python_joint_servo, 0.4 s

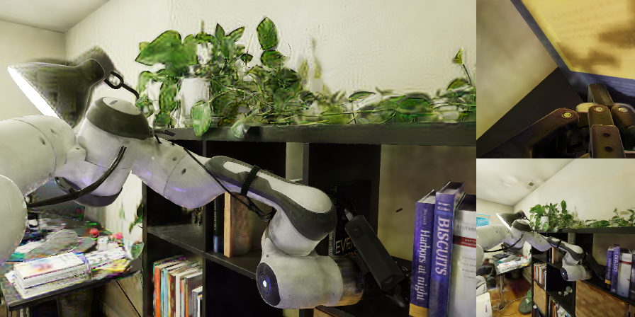R joints 42 75 -65 -105 -159 143 84, 747 -263 60, 89 -44 -10, -41 -71 -57, 0. Camera 23 -448 346, 72 69 -7, 70 -72 1
arm.servo_j([0.739, 1.307, -1.142, -1.828, -2.776, 2.499, 1.475])
arm.gripper.move(0.000)

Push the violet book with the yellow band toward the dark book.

arm.servo_j([0.673, 1.324, -1.166, -1.745, -2.729, 2.607, 1.436])
